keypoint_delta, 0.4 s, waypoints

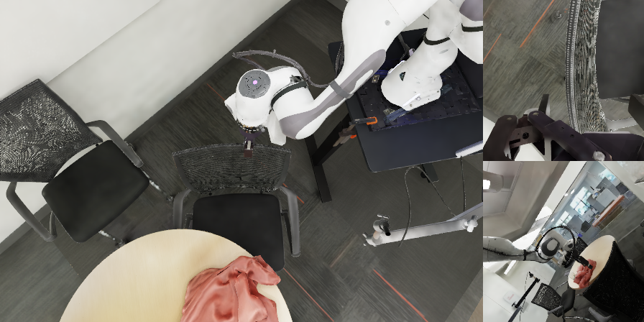R 27 829 313, 0 100 -1, -12 -1 -99, 88. Camera 1105, 0 96 28, 100 0 0

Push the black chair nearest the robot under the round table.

R508477511499499502500501502
